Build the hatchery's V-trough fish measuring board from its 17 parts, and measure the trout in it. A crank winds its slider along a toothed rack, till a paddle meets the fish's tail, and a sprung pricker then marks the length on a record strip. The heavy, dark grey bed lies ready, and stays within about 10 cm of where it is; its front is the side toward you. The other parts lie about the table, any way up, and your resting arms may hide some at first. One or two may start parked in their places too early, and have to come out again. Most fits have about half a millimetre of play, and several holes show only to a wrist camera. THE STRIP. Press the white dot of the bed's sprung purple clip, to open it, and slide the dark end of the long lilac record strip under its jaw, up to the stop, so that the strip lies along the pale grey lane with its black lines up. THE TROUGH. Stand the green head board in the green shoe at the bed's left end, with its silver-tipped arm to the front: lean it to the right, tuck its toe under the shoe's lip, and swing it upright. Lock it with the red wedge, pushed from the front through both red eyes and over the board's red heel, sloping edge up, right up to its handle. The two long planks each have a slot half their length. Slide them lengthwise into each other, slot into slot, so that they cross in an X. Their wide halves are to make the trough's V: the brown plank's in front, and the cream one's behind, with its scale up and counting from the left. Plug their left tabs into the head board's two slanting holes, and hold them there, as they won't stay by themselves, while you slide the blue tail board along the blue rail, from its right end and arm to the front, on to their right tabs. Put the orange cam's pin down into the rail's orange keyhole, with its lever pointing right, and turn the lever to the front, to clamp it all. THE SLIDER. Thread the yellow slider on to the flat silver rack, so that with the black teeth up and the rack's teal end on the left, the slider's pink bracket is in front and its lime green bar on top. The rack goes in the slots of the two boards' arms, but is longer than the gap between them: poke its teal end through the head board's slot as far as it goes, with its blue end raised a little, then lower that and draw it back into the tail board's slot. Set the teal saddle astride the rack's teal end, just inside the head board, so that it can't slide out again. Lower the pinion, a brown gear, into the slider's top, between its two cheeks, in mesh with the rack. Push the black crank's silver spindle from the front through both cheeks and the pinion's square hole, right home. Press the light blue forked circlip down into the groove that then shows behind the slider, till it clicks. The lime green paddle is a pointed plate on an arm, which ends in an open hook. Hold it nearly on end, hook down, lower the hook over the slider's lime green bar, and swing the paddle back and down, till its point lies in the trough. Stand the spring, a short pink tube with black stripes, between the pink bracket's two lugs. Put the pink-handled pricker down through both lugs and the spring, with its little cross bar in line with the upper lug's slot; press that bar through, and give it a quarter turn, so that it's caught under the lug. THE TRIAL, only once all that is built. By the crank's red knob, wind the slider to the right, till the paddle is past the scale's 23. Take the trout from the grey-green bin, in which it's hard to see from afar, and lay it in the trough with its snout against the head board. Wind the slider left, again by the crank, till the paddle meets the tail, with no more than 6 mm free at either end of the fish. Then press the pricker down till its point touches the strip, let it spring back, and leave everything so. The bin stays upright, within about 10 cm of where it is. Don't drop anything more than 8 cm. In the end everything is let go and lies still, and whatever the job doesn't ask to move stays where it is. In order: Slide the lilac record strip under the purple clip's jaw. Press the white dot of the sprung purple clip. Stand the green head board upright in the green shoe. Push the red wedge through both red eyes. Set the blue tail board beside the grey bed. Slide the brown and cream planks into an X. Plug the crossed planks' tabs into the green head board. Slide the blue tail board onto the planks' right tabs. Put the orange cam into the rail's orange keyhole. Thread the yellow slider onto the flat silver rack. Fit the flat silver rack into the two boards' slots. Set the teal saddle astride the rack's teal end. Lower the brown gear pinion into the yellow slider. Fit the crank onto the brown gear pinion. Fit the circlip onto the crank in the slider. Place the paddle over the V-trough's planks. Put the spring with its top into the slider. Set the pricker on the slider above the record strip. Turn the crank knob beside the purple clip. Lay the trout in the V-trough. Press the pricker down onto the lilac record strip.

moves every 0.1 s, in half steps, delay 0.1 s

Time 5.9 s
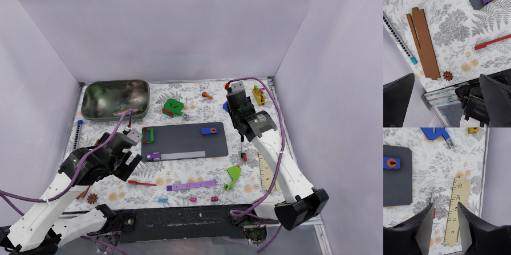C561 R552677359519568571592461512036 L434679313492583555582537456094

R453568470470466489500
R444576463468462489500
R446580459467460486500
R458568460470466489500
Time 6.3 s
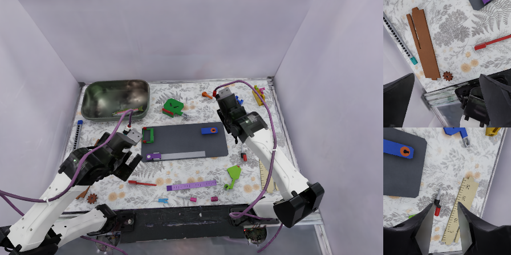C561 R544683357512574567587460529036 L435679313492583556582537456094

R450574456469462487500
R450578450469460487500
R462568454473466487500
R456574448469462487500
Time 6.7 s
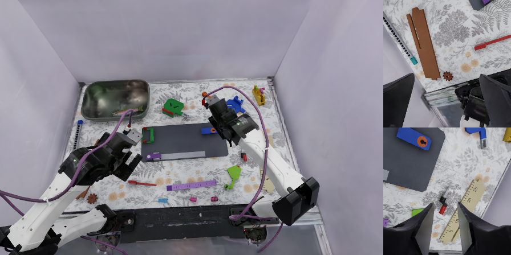C561 R537690353505579561579460546036 L435679313492583556582537456094

R456574446469460487500
R466566450473466487500
R461574440471462485500
R461574434469458485500
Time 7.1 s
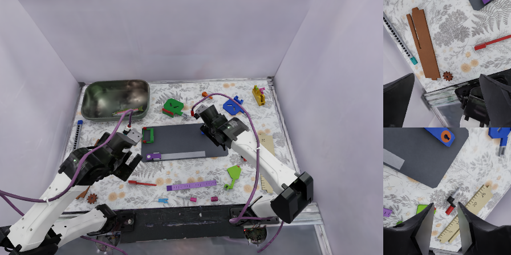C561 R530696348499584554569462561036 L435679313492583556582537456094

R473564443473466487500
R469570435471462487500
R471572431469460485500
R479564439473466487500
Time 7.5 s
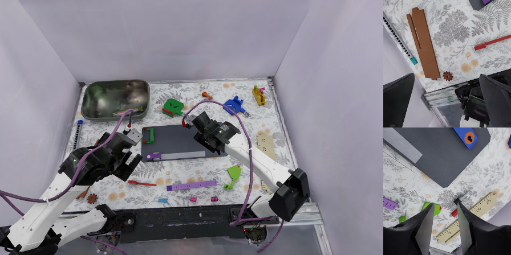C561 R524703342495588546557464574036 L435679313492583556582537456094

R473568431471462487500
R477572425469460485500
R485560433473466487500
R481566425471462487500
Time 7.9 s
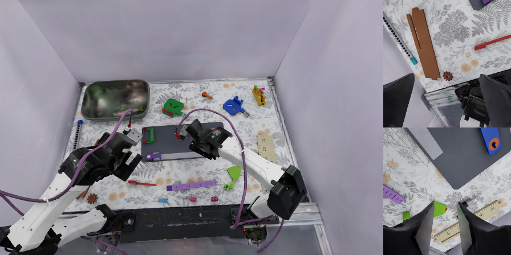C561 R519709335492592537542469585036 L435679313492583556582537456094

R486568421471458485500
R493558432475466487500
R489564423473462485500
R490564419471460487500
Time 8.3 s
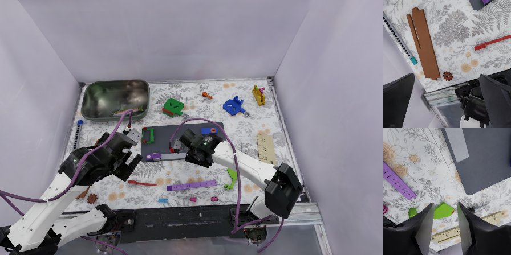C561 R516715327491596528526476593036 L435679313492583556582537456094

R497556430475466487500
R497558424473464487500
R501554430474466489500
R503554428474466489500
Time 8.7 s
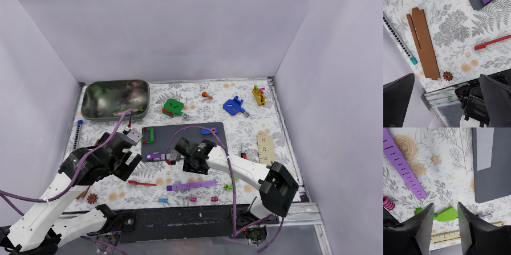C561 R513721320492598519511482598036 L435679313492583556582537456094

R507546438478474489500
R511540444480478489500
R514538451482482489500
R516538451480482489500
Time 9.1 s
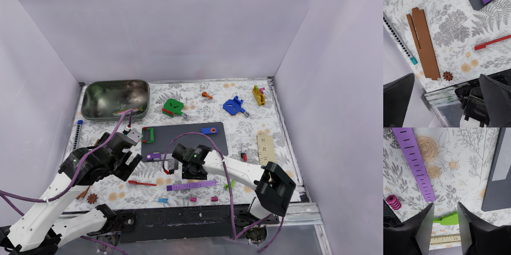C561 R512725314492599513500487599036 L435679313492583556582537456094

R518538451480484489500
R518536455482486489500
R520534455484486489500
R520532455484486489500
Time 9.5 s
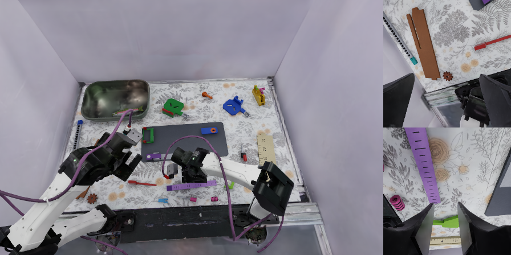C561 R512728311494599509494490599036 L435679313492583556582537456094

R520532455484486489500
R520528459484488489500
R522526465484490489500
R521522469486492489500
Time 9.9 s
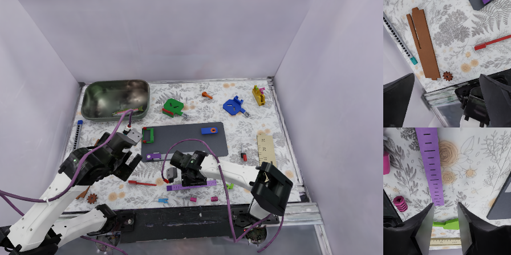C561 R512729309495600508490492599036 L435679313492583556582537456094

R521520471486494491500
R521518471488494491500
R521518471488494491500
R521516475488496491500
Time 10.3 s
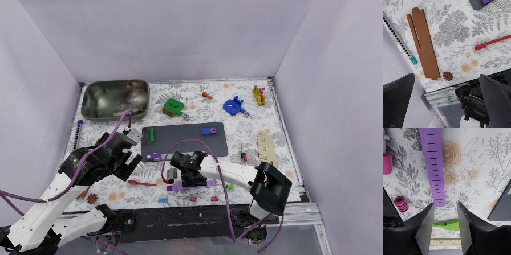C561 R512730308495600506489494599036 L435679313492583556582537456094

R515510481492498494500
R511504488494500496500
R510502492
R508500496
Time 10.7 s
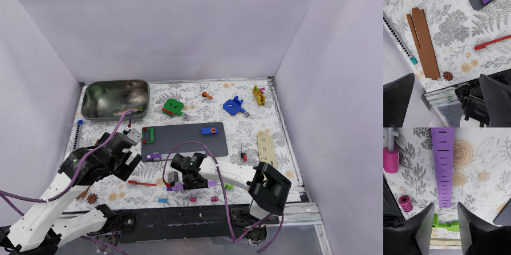C561 R513732306497600502487497599036 L435679313492583556582537456094

R506500498
hold
hold
hold
hold
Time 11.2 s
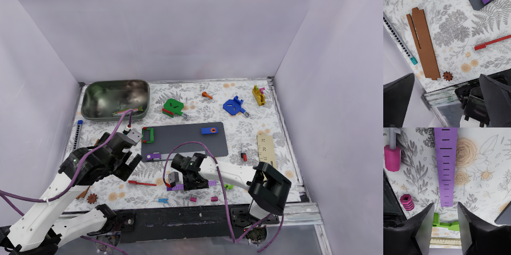C561 R514732305498600501487498599036 L435679313492583556582537456094

R498506504502500500500
R496514506504500502500
R496526506
R494532506
R488526509
R483522511506500506500
